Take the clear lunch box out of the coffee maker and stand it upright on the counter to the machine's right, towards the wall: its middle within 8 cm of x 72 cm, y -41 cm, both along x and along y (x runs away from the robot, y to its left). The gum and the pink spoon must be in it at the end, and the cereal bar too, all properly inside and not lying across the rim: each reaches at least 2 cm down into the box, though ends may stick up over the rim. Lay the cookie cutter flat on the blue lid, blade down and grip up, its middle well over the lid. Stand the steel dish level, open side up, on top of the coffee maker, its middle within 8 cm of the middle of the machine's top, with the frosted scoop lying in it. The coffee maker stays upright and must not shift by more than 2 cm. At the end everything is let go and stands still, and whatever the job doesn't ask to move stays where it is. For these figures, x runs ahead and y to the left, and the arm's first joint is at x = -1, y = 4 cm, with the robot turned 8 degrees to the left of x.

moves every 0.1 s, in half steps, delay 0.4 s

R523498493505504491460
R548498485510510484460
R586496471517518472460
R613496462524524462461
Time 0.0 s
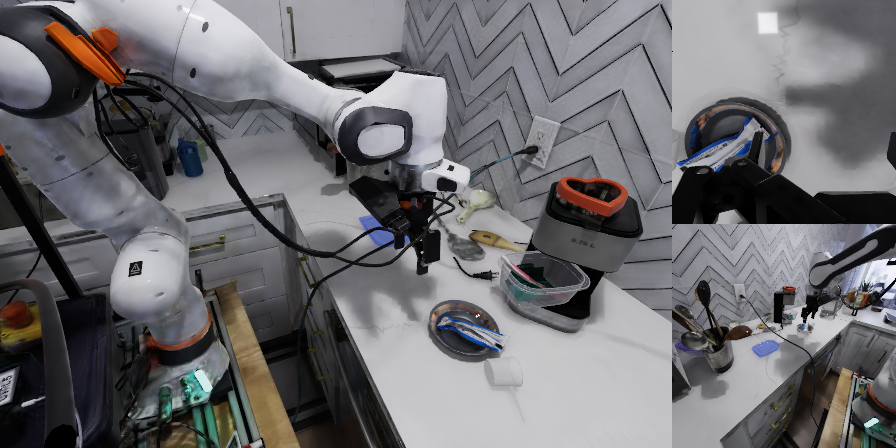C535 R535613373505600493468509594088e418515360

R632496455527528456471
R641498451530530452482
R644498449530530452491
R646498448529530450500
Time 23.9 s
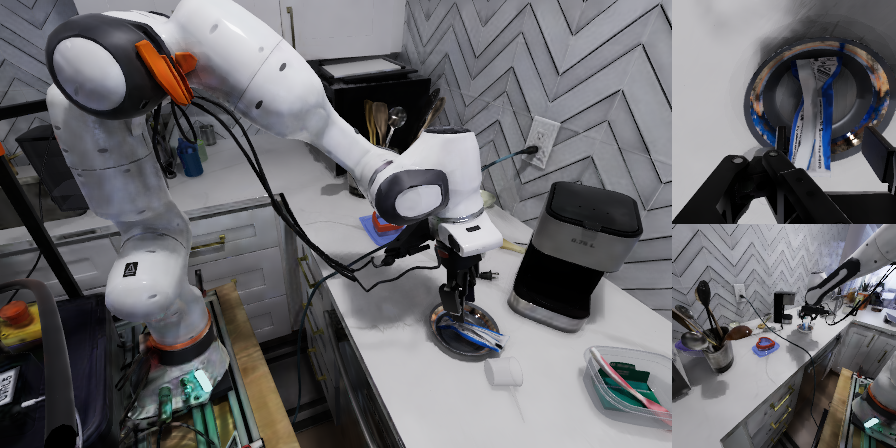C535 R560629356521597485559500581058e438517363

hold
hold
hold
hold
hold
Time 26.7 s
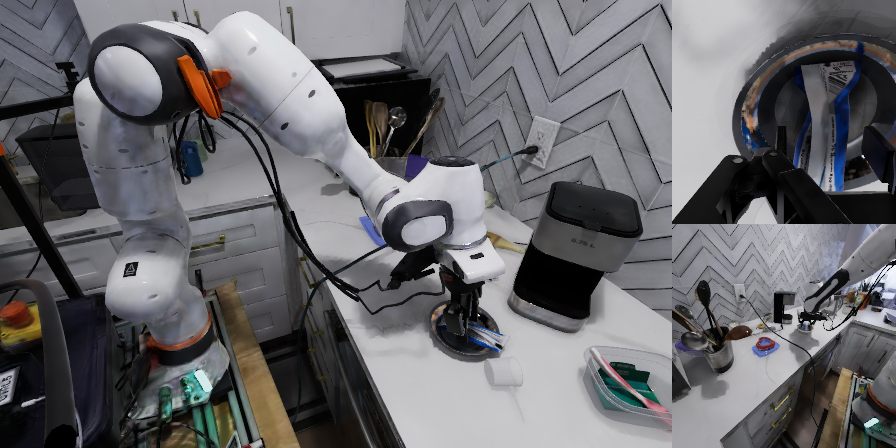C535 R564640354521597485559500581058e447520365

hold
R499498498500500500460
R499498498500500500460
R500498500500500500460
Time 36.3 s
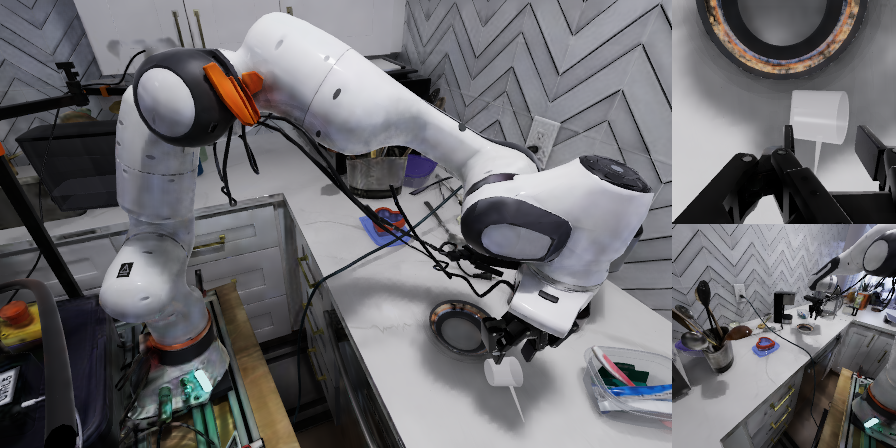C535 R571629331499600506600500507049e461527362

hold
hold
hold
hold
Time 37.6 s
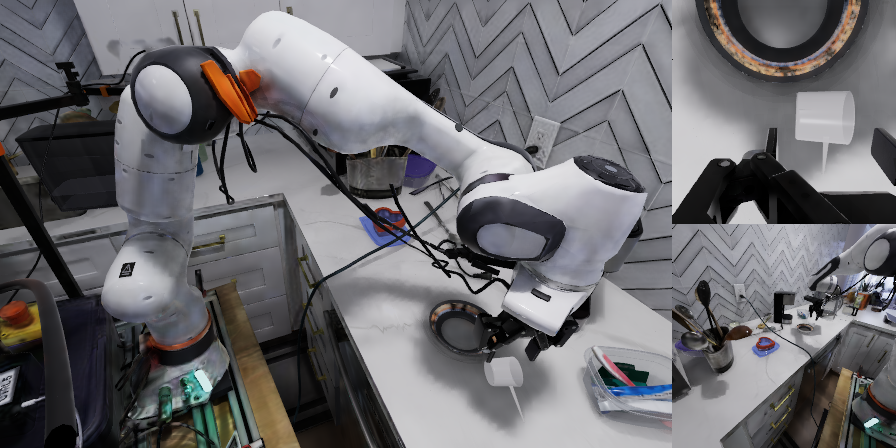C535 R570630331499600506600501502070e461527362

R515532504
R514516502
R514508502
R514506502
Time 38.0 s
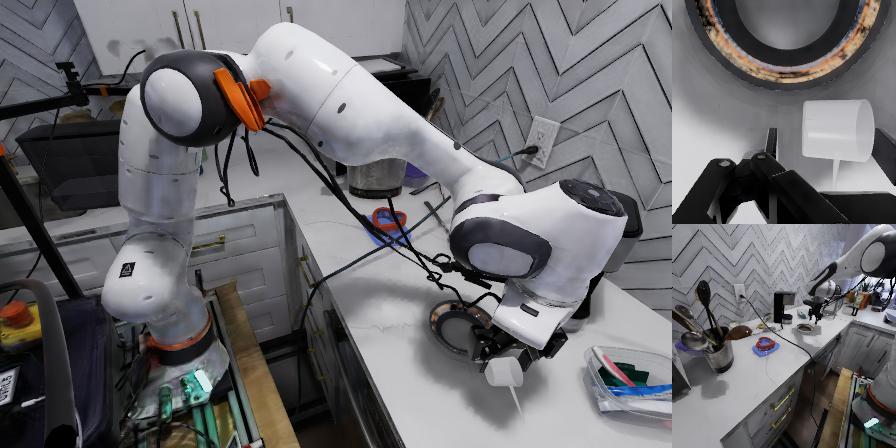C535 R569637331498600505600502502070e463528363

R514506502
R512508501
R511506499
R508506498
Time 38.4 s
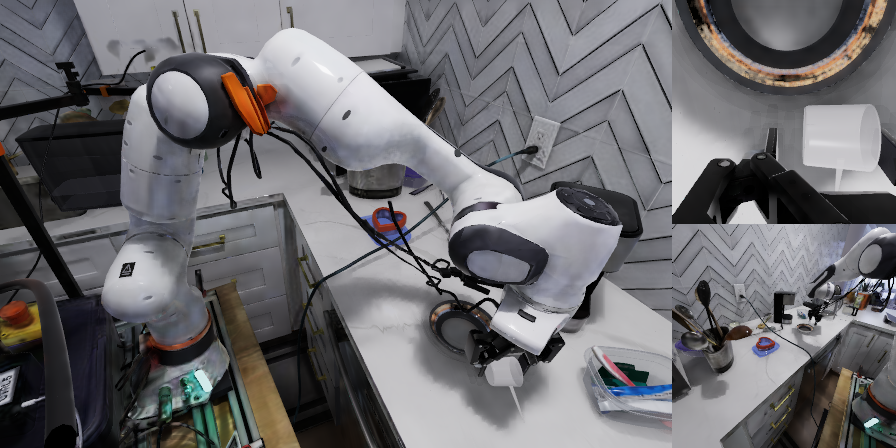C535 R569639331498600504600502502070e464529363

R507502496
R505500496
R503498496
hold
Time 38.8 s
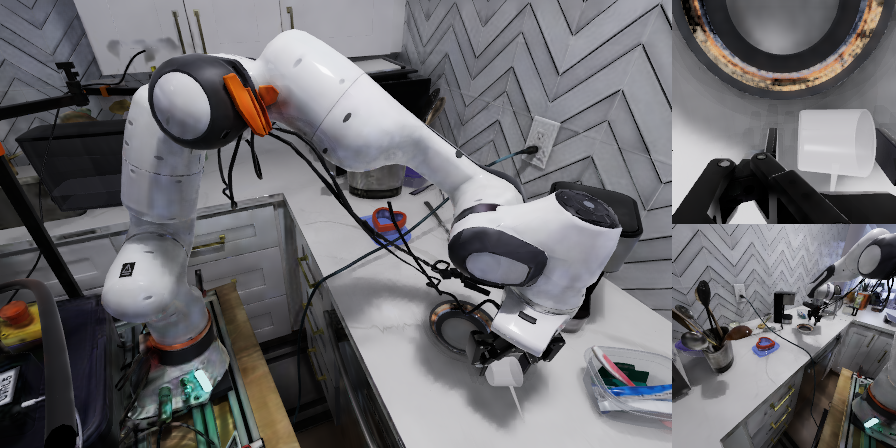C535 R570640332499600506600500503070e464529363

hold
hold
hold
hold
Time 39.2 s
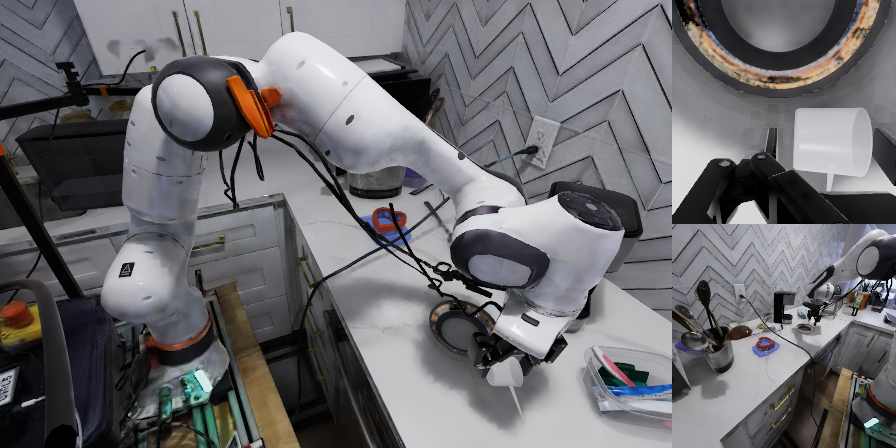C535 R571641332500600505600500504070e465530363

R498500501500502500460
R498500501500502500460
R498500501500502500460
R498500501500502500460
R498500501500502500460
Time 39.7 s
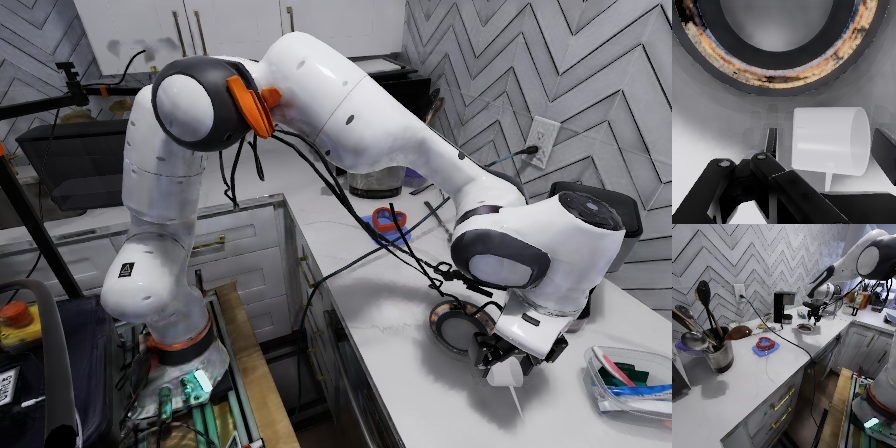C535 R571640332500600506600500504068e465530363

R496500502500502500460
R496500502500502500460
hold
hold
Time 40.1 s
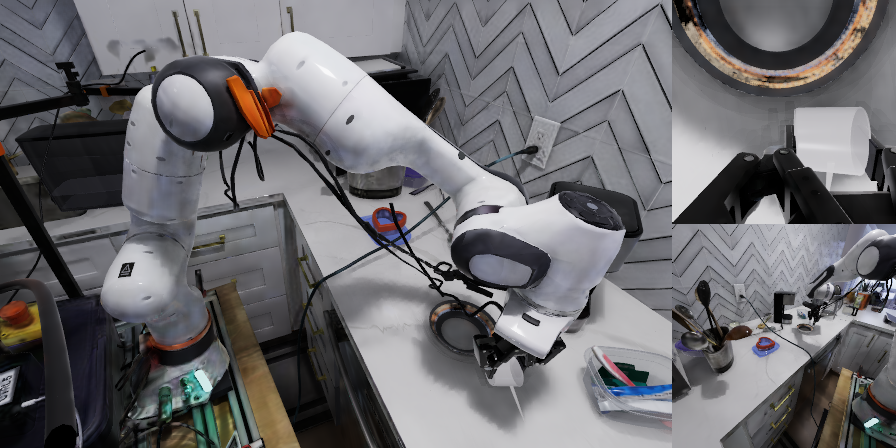C535 R571640332500600506600500504047e465530363

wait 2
R496470502
R496442502498498501490
R495418509492480497490
R495402516484462495490
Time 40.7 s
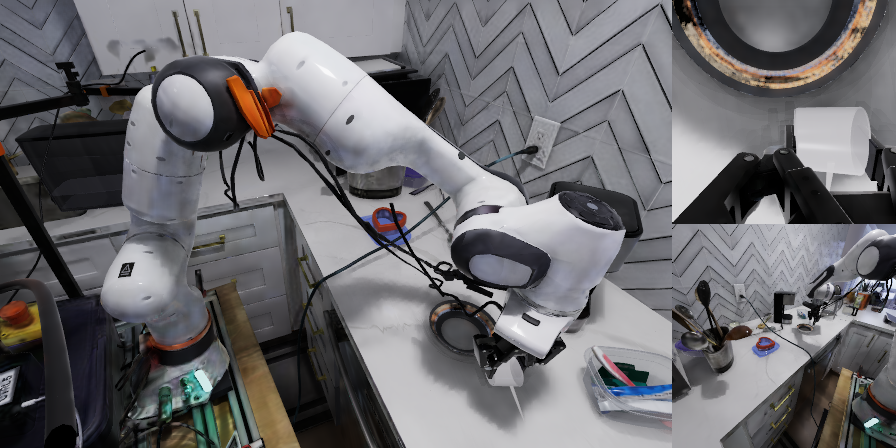C535 R571640332500600506600500503047e465530363

R488418530475444490490
R481440543472432489490
R467470556471426487490
R457490563471424485490
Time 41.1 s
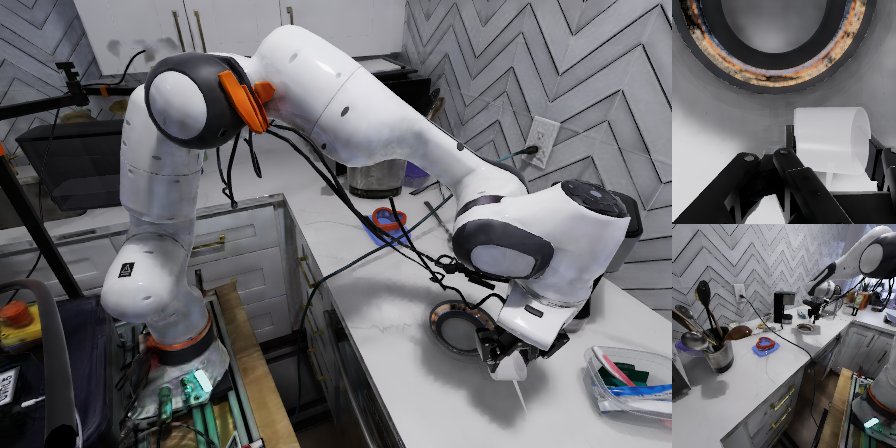C535 R572635332501600505600499506047e463528363

R448502570471424485490
R442506577471422485490
R440504578472424485490
R442502577474428484490
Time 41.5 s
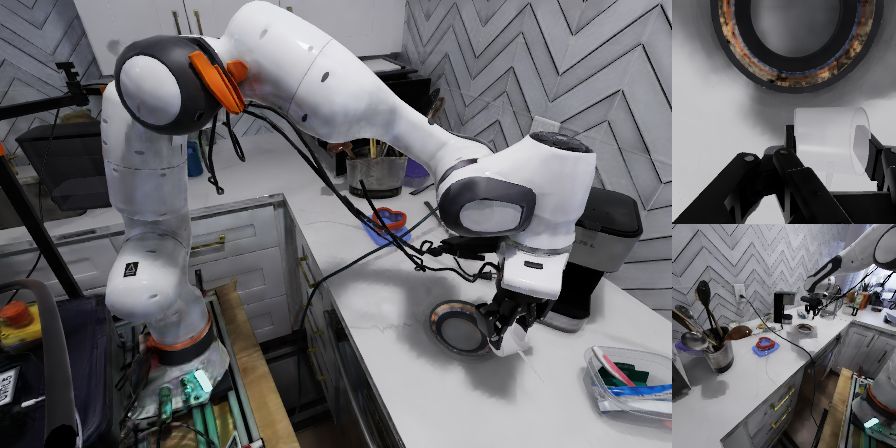C535 R572626339507600493594496535047e454523364

R448500563480440487490
R457498548484450490490
R470492526488466493490
R483490511491476495490
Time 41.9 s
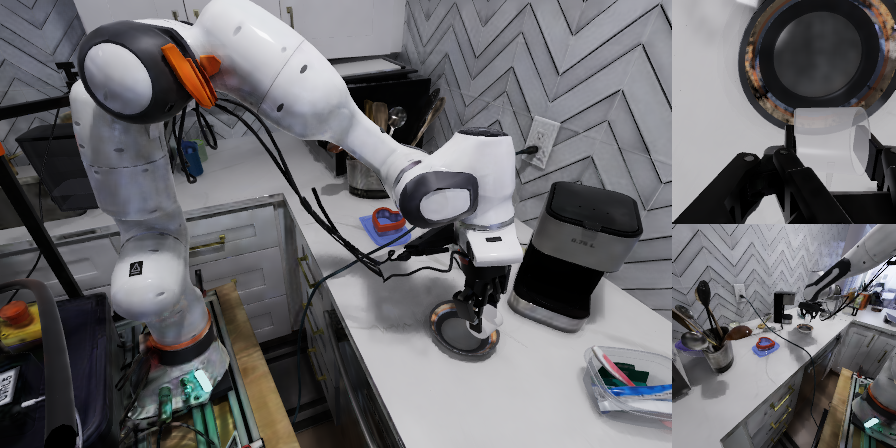C535 R565629352519596482573498568047e443519364

R492488502494484496490
R500488500496488497490
R502490499496490497490
R502490499496490497490
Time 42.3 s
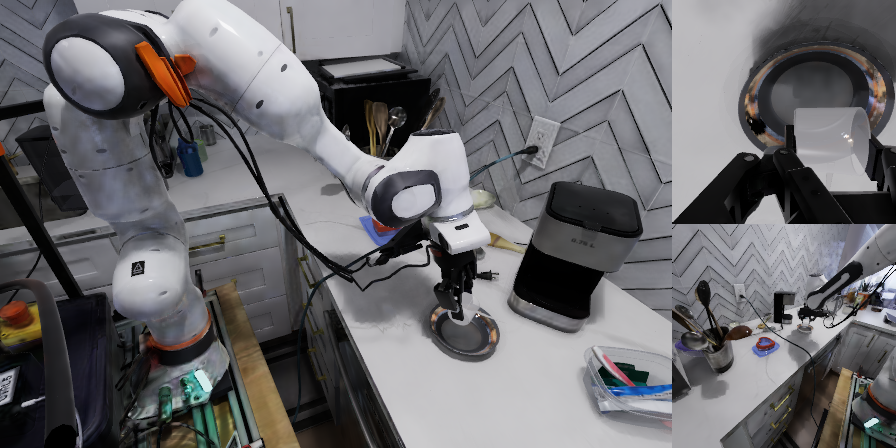C535 R560630358525595481561499579047e437517363

R499492498496492497490
R499494498497494499490
hold
hold
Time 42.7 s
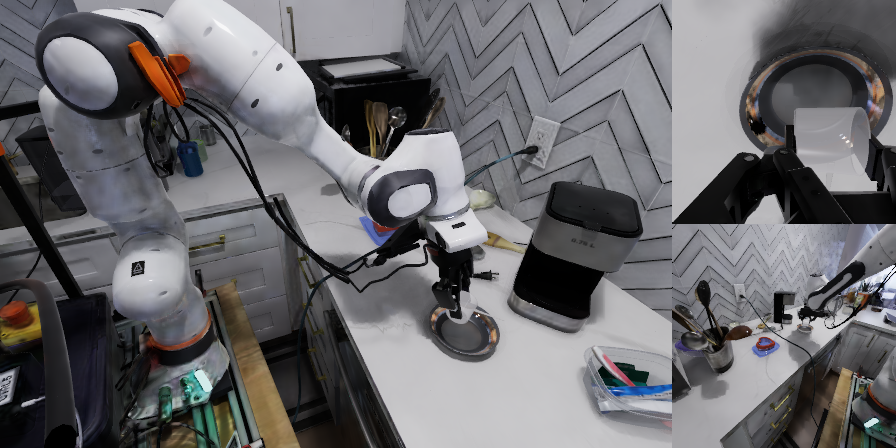C535 R560629358527594481559500581047e436517363

hold
hold
hold
R500518500
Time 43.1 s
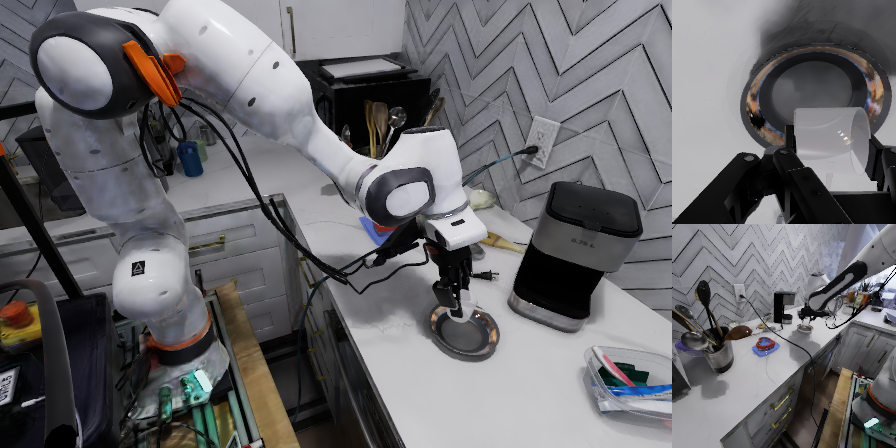C535 R559628358528594481556500583047e435517362

R502534499
R502548499
R506556499
R508560498
R511560499
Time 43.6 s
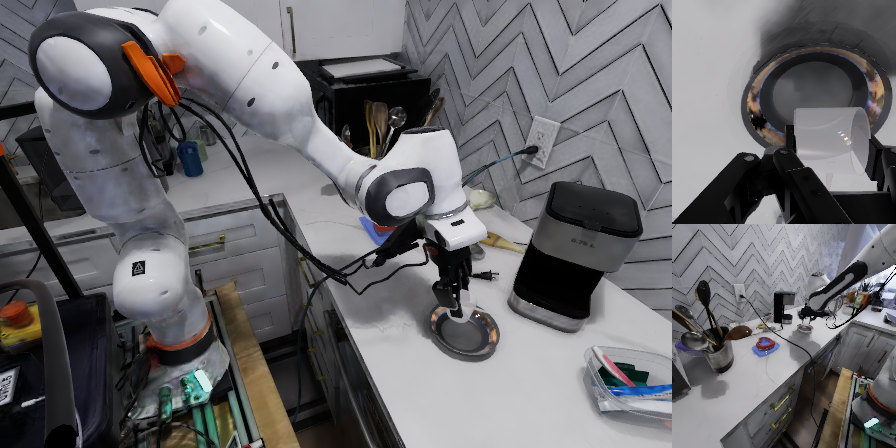C535 R559629358528594481556500583047e435517363

R510544497
R510528497499506498490
R510516497499506498490
R510508497499506498490
